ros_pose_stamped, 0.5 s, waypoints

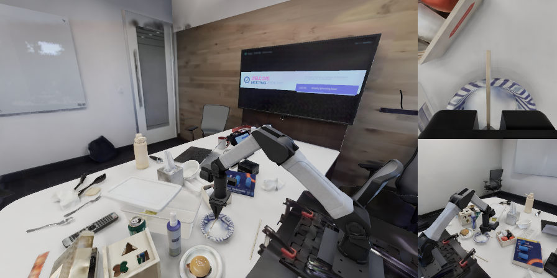R 438 61 72, -1 -7 -100, -96 -26 3, 2. Camera 87 534 648, 62 -71 -34, -75 -66 3
pose: {position: {x: 0.4384, y: 0.0614, z: 0.0722}, orientation: {x: 0.794, y: -0.607, z: 0.019, w: 0.031}}
gripper: {position: 0.0023}

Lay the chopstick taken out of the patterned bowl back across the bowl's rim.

pose: {position: {x: 0.4501, y: 0.0695, z: 0.0609}, orientation: {x: 0.788, y: -0.614, z: 0.022, w: 0.029}}
gripper: {position: 0.0000}
